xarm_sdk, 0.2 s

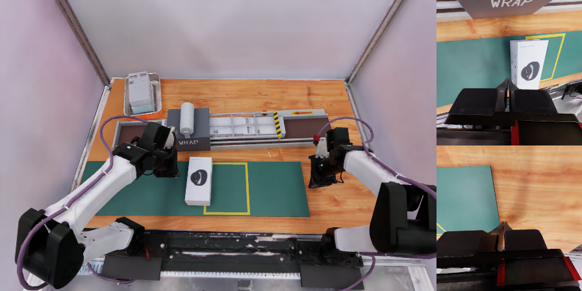R 224 -283 27, 20 15 -97, 2 -99 -15, 2. L 217 186 101, 38 -26 -88, -6 -96 26, 3. Camera -111 20 855, 50 4 -86, 5 -100 -2
right.set_servo_cartesian([224.5, -283.1, 26.8, -171.2, -11.5, -0.3])
right.set_gripper_position(24)
left.set_servo_cartesian([217.5, 186.0, 100.7, 163.6, -22.7, 2.9])
left.set_gripper_position(26)

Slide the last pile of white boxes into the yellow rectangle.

right.set_servo_cartesian([217.8, -281.8, 6.7, -171.3, -9.7, -0.3])
right.set_gripper_position(26)
left.set_servo_cartesian([229.9, 178.4, 87.5, 163.0, -24.2, 3.6])
left.set_gripper_position(27)
